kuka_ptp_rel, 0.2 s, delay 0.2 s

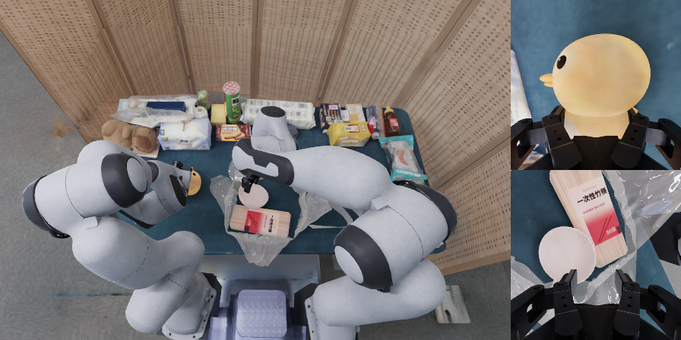R joints 13 2 22 -133 19 126 98, 356 68 189, -26 14 -95, -83 46 30, 46. L joints -111 -16 129 -165 -13 195 84, 406 363 56, 37 -3 -93, -93 6 -37, 62. Camera -83 35 1160, 46 2 -89, 9 -100 2

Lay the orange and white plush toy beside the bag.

R: PTP_REL {A1 1.01, A2 0.69, A3 0.26, A4 -1.50, A5 -0.90, A6 3.23, A7 1.23}
L: PTP_REL {A1 0.43, A2 0.23, A3 -0.36, A4 -0.04, A5 0.21, A6 -0.28, A7 -0.21}
L: GRIP(85.0)
